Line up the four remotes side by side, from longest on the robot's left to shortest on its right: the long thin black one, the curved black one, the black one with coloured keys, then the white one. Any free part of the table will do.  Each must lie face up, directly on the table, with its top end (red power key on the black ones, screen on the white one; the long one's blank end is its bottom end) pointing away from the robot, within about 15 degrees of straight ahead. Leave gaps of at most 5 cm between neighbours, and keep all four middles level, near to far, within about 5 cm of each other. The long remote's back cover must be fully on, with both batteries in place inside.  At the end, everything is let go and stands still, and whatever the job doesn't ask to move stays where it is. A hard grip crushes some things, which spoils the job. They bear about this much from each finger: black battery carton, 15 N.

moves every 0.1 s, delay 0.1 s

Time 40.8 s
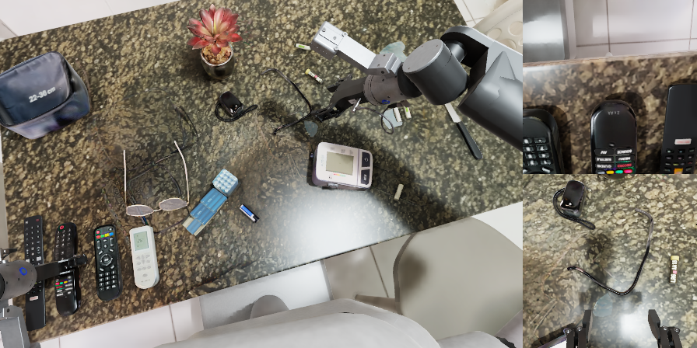C574 R535663336458586529557500582062e622596265 L399685253497599516402500479057e389583173

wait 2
L500489500
L500477500
L499461502
L499452503
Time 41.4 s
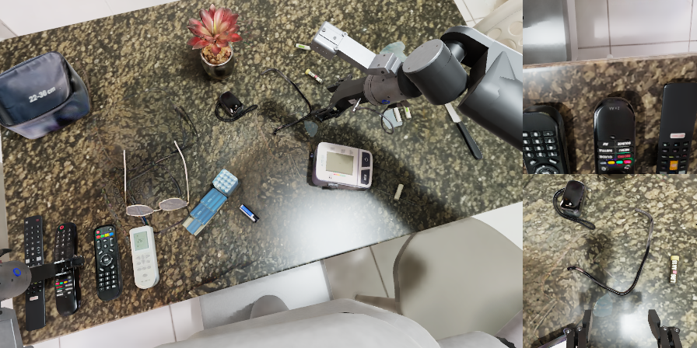C574 R535663336458586529557500582062e622596265 L399679252498599515402501479057e390582171

L497456504e506489490
L496465504e504486494
L498483499
L498495500
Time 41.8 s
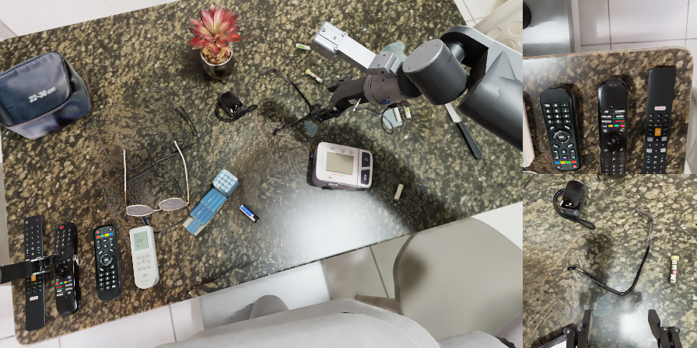C574 R535663336458586529557500582062e622596265 L399664253497599516402501479057e392580167

hold
hold
hold
hold
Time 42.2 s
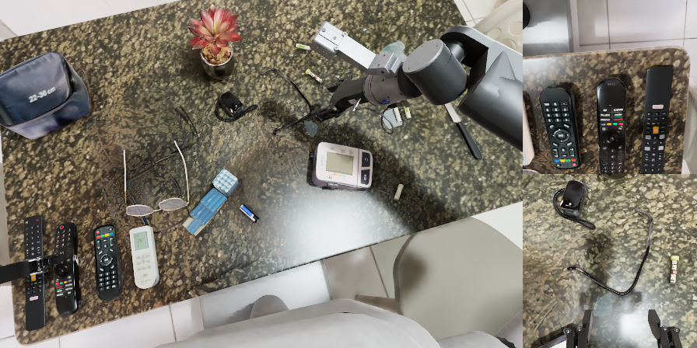C574 R535663336458586529557500582062e622596265 L399664253497599516402501479057e392580167

hold
hold
hold
hold
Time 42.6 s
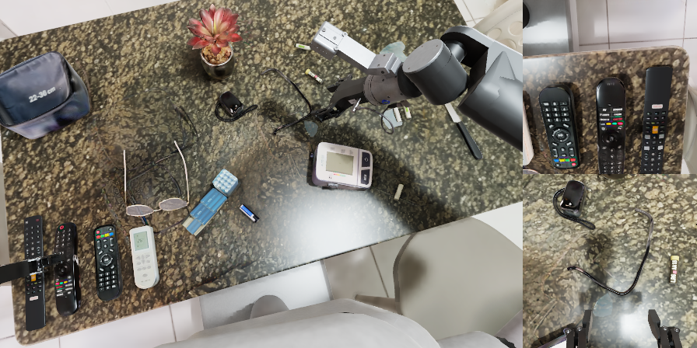C574 R535663336458586529557500582062e622596265 L399664253497599516402500479057e392579167

hold
hold
hold
hold
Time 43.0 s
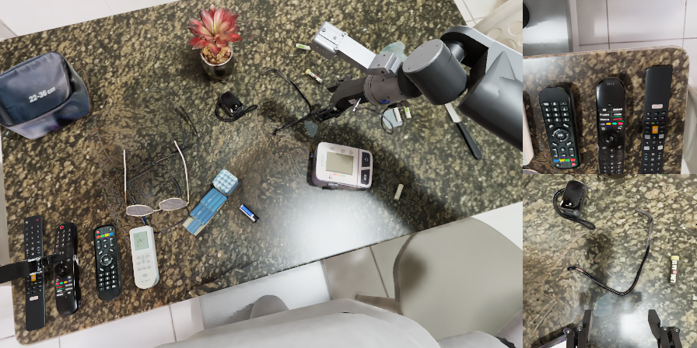C574 R535663336458586529557500582062e622596265 L399664253497599516402500479057e392579167

done
